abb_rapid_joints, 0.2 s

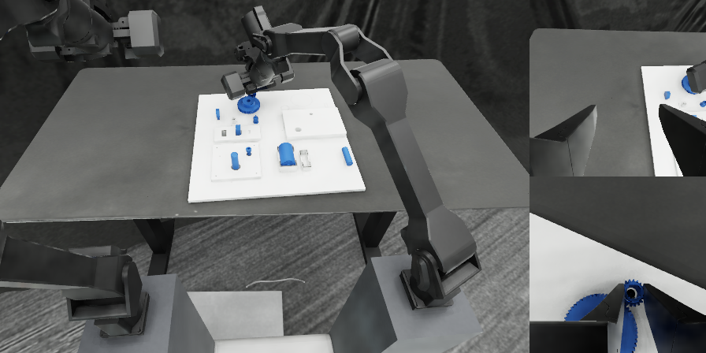R joints 25 142 120 -30 0 0, 565 12 47, 55 25 -80, 42 -91 0, 12. L joints -1 71 73 -43 0 0, 357 245 276, 75 -1 -66, -1 -100 1, 49. Camera -171 32 533, 65 -4 -76, -8 -100 -1
T_ROB_R: MoveAbsJ [24.8,142.4,119.8,-30.4,0.3,0.1], vmax, fine, tool0;
T_ROB_R: g_MoveTo 12.1;
T_ROB_L: MoveAbsJ [-0.5,71.1,72.8,-43.1,0.4,-0.1], vmax, fine, tool0;
T_ROB_L: g_MoveTo 49.0;

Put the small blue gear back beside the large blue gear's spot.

T_ROB_R: MoveAbsJ [24.8,141.1,120.0,-30.8,0.0,0.0], vmax, fine, tool0;
T_ROB_R: g_MoveTo 6.2;
T_ROB_L: g_MoveTo 49.8;
